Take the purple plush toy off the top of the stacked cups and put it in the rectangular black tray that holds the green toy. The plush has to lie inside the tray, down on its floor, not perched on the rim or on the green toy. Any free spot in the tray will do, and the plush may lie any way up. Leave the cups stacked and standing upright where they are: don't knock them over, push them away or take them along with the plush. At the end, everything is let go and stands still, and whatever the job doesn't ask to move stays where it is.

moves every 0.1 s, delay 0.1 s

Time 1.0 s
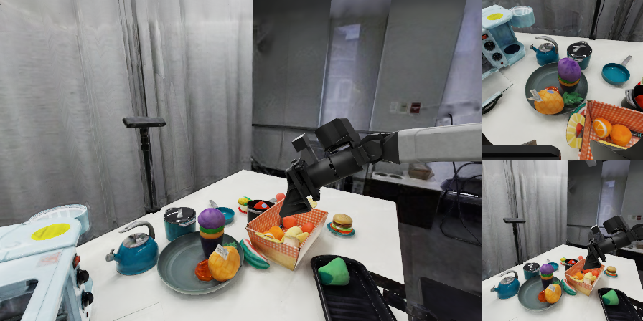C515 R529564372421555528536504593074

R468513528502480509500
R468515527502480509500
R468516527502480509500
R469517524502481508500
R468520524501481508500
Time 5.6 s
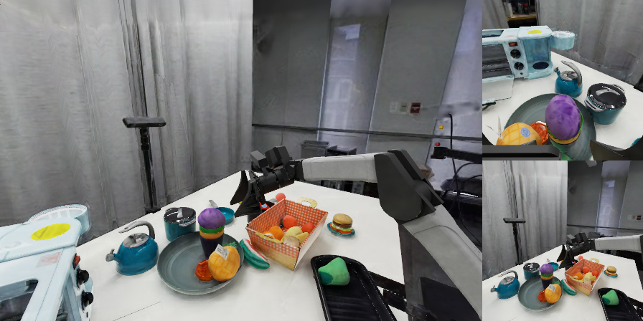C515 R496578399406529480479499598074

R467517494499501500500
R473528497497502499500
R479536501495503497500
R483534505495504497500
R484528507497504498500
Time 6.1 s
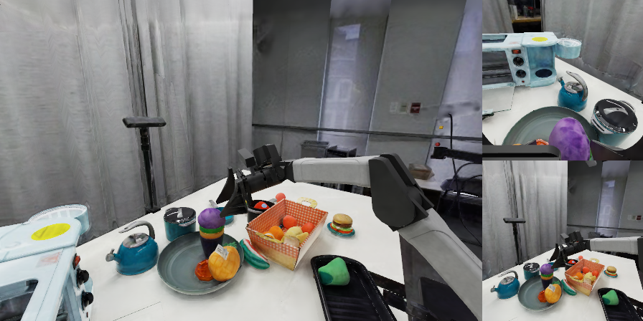C515 R486576394406527478476496597074

R486523507498504498500
R487520506498503499500
R486521503498502499500
R487524501497502498500
R487527502497502498500
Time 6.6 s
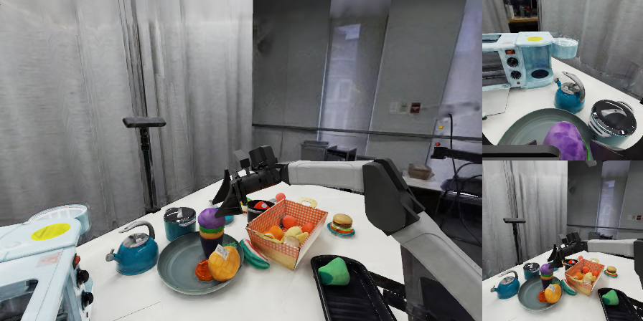C515 R482577395406527480478496597074

R489527502497503497500
R491526503497503497500
R494524504497503498500
R495523505497502498500
R496523505497502498500
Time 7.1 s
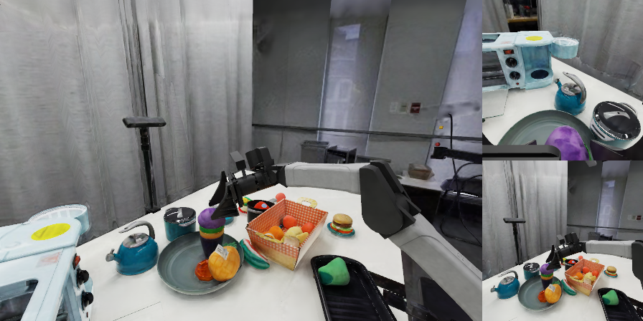C515 R480578394406527480478496597074

R496524505497502498500
R498522503497502498500
R499516502498502498500
R499507501
R500504499
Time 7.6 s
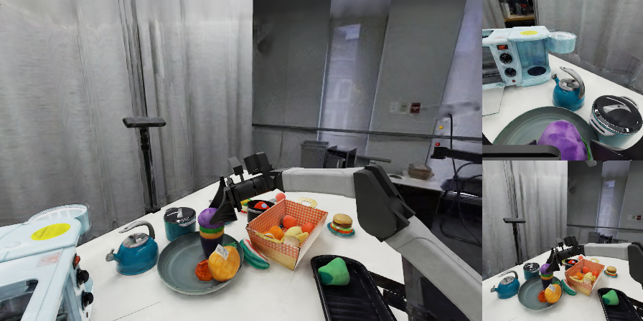C515 R479583396406528481480498598074

R500504498
R501504498
R501503498
R501501499
hold
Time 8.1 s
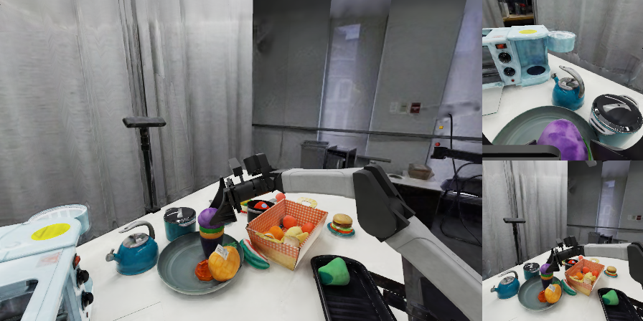C515 R479584396406528481480499598074

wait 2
R501500499500499500495
R501500499500499500495
R500500499500499500489
R501500499500499500489
R501500499500499500489
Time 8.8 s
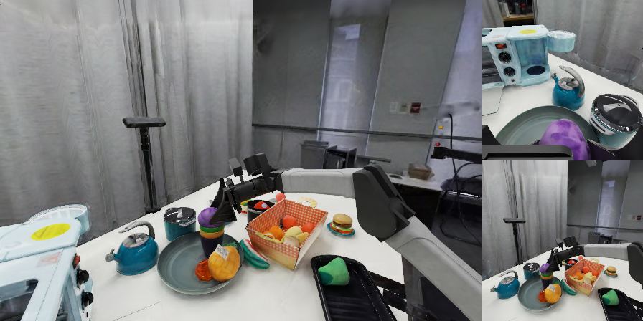C515 R479584396406528481480499598061

R500500499500499500489
R500500499500499500495
R500500499500499500489
R500500499500499500495
R500500499500499500495
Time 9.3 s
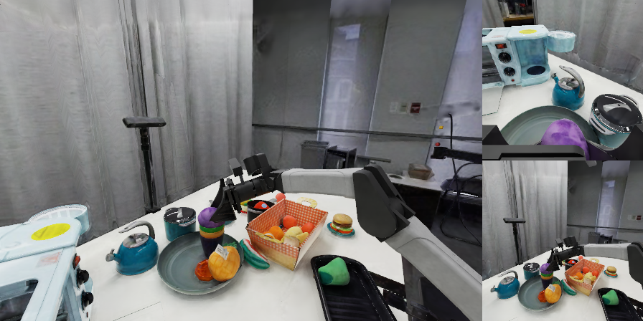C515 R479584396406528481480499598055

R501493499500500500495
R501485499499500500505
R502475499499502500500
R502465499500505501500
R505459498500508502500
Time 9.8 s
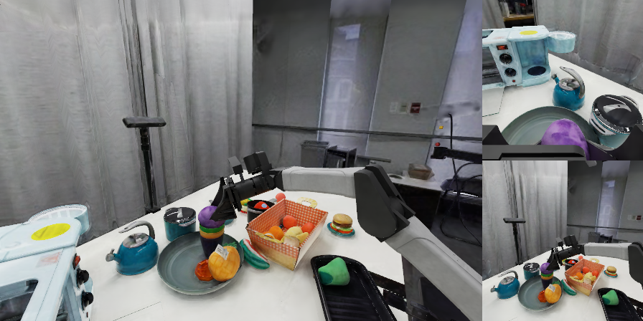C515 R479582395406529481480499598055

R507450497500511502500
R506448498501510504500
R502447502504507506500
R500453504505505507500
R499462504505504506500
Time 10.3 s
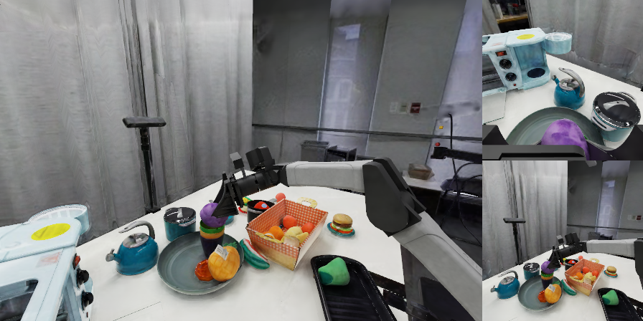C515 R481579393406531485486504599055

R499466504505504505500
R499466504505504505500
R500467503505503505500
R499470502505502505500
R499481501503501504500
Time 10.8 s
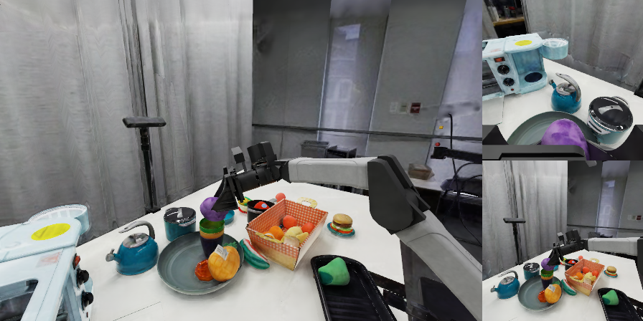C515 R481572394405528489489501599055

R499496500
R500510499
R500516499497500497500
R500513499498500497500
R500509499
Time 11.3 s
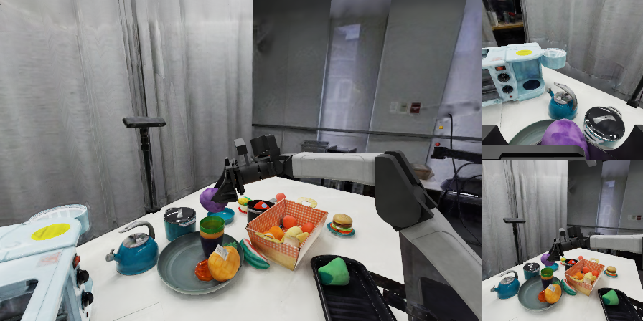C515 R481567395404525491490498599055

R500509500
R501509500
R501508500
R501508500
R501508500
R500507501
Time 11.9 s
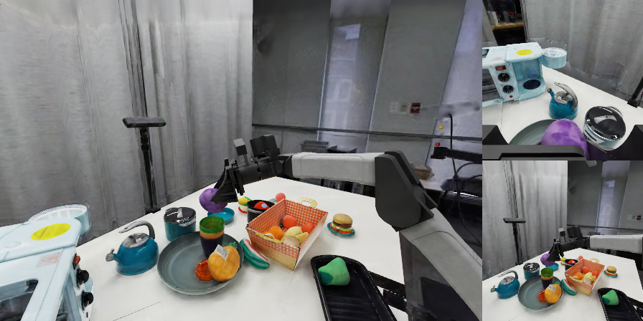C515 R481567394404525491490498599055

R500506501
R499505501
R499503502
R499501502
R499498501
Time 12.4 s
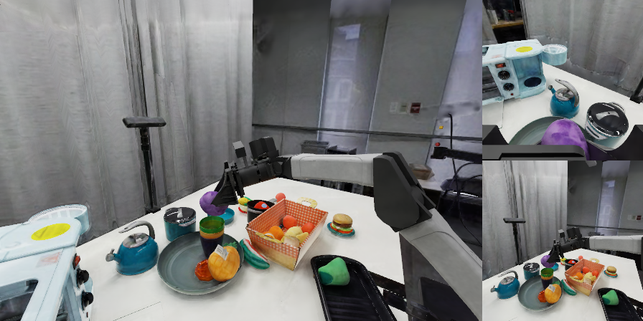C515 R481570394404527490490500599055

R500496501
R500496501
R500496501
R500497501
R500497501
R500498501
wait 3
R513498493500502499500
R527498486499504497500
R538496479499506495500
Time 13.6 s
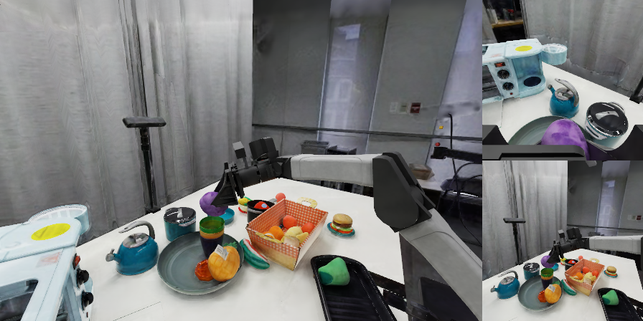C515 R482572393405529490490502599055

R541479479503507497500
R541466483507507500500
R542467485507508500500
R531474493507506501500
R532482492505507500500
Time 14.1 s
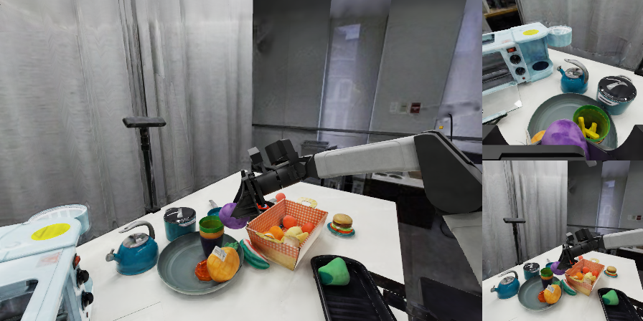C515 R497573383408538495497506600055

R535489489504507498500
R543493482502508496500
R534488487503506498500
R535487487504506498500
R539492484502507497500
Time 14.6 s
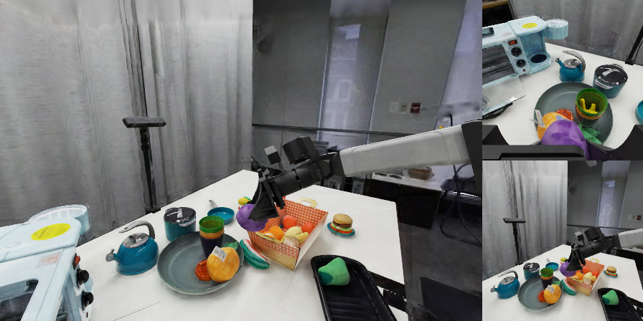C515 R509571378409542502504504600055

R546499478501508494500
R537499483500506495500
R538500483500506495500
R541504481499507494500
R549510476498508493500
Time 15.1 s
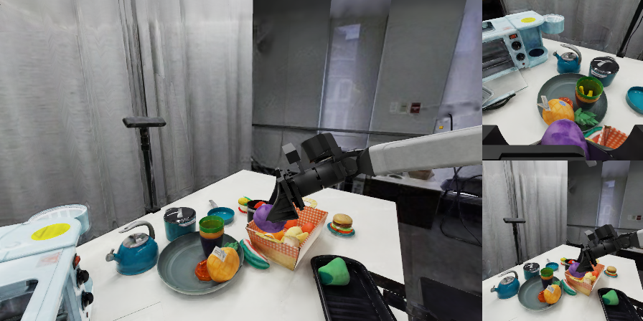C515 R521570372412546509511502599055

R539507480498506494500
R538508480499506494500
R540511480499506494500
R547517474498507492500
R539513479498506493500
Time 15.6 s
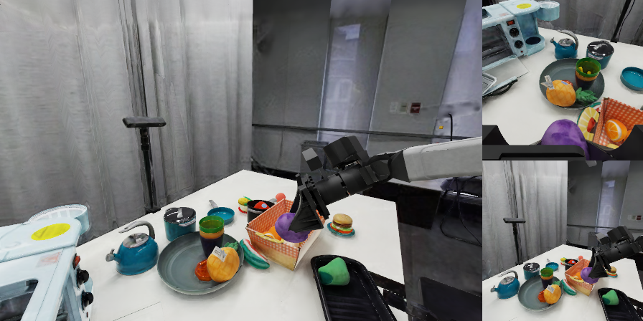C515 R532571366415551515518501598055

R537515480498506493500
R539519480498507493500
R546526475497508492500
R538522479497506493500
R534523481498506493500
